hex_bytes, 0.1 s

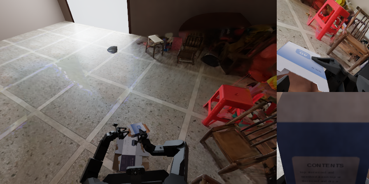R -7 1144 563, -48 1 88, 26 -95 15, 62. L -122 1041 527, 90 11 42, 40 -58 -71, 80. Camera 1464, -1 71 70, 100 1 0

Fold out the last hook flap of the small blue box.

8008008008008008007C27F680780B7F5808A7D335
